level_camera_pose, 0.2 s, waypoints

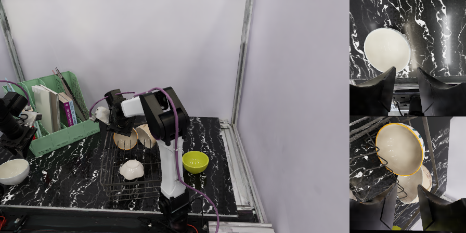R -197 577 932, -22 69 69, 24 -65 72, 37. L -580 583 774, -5 89 44, 96 16 -21, 39. Camera 732, 0 48 88, 100 0 0
R451644483478569569524435572037 L355646443495589544596516479039

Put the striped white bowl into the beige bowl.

R448640486477559577515424563038
